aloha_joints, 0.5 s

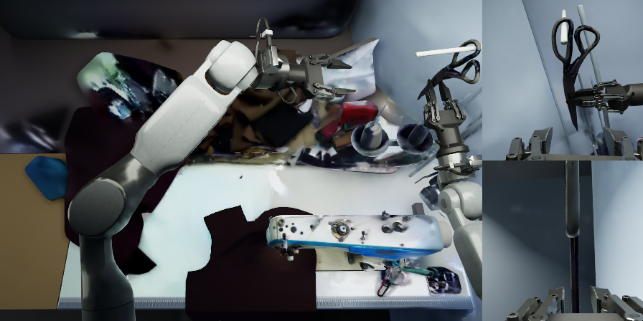R joints 35 7 -76 86 92 21 -3, 706 -494 541, 98 12 18, 13 -99 0, 28. L joints 130 85 -114 -45 -80 15 46, 646 -244 636, 18 -93 -32, -96 -10 -24, 56. Camera 153 -5 1297, 40 0 -91, 1 -100 0
[2.275, 1.482, -1.986, -0.793, -1.391, 0.259, 0.806, 0.62, 0.611, 0.127, -1.326, 1.495, 1.598, 0.361, -0.055, 0.31]

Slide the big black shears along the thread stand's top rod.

[2.275, 1.482, -1.986, -0.793, -1.391, 0.259, 0.806, 0.62, 0.611, -0.005, -1.330, 1.619, 1.561, 0.368, -0.061, 0.32]
